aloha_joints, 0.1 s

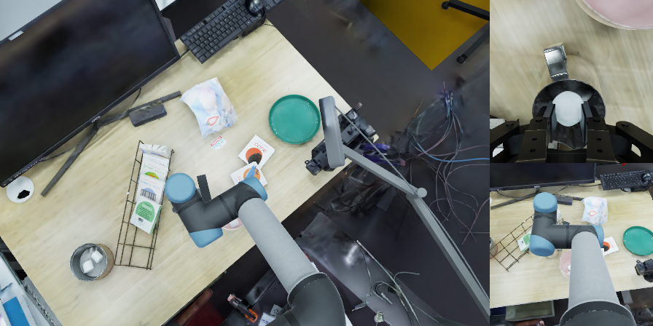R joints -196 -79 116 -129 -85 107, 527 10 96, 6 8 -99, -84 54 0, 23. Camera 284 3 1372, 14 -17 -98, -74 -67 1
[-3.426, -1.378, 2.025, -2.251, -1.477, 1.863, 0.27]

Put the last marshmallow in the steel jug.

[-3.426, -1.378, 2.025, -2.251, -1.478, 1.863, 0.40]
